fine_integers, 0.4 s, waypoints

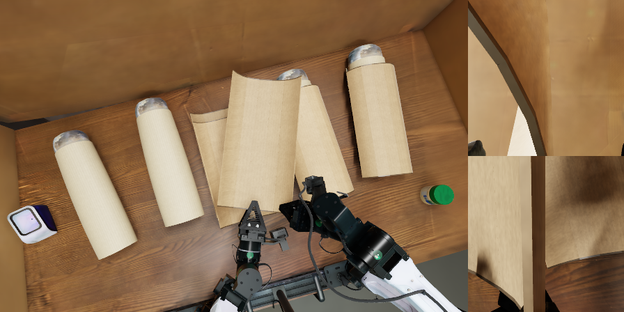R 264 -51 259, 39 53 -75, -29 -70 -65, 4. L 291 24 230, 93 -37 -3, -2 2 -100, 59. Camera 313 70 1034, 15 -4 -99, -28 -96 0
26371,-5089,25927,-23936,5465,-3710,372,29053,2382,23012,-10088,15118,-14632,5903

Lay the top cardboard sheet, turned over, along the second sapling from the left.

26368,-5083,25925,-23936,5467,-3709,0,28909,2337,23205,-10101,15069,-14686,3713
